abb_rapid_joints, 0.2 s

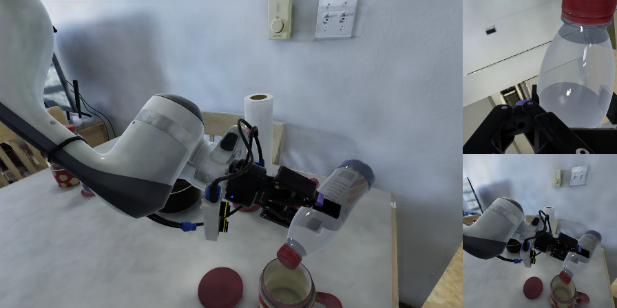R joints 18 46 -47 -109 -83 144 73, 581 -432 177, 12 -95 -28, 30 31 -90, 64. Camera 283 -453 452, 74 47 -48, 50 -86 -7
MoveAbsJ [18.0,46.2,-47.2,-109.1,-83.4,144.5,72.9], vmax, fine, tool0;
g_MoveTo 63.8;

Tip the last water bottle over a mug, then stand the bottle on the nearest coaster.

MoveAbsJ [17.3,48.6,-46.9,-106.9,-84.0,145.4,74.6], vmax, fine, tool0;
g_MoveTo 23.5;
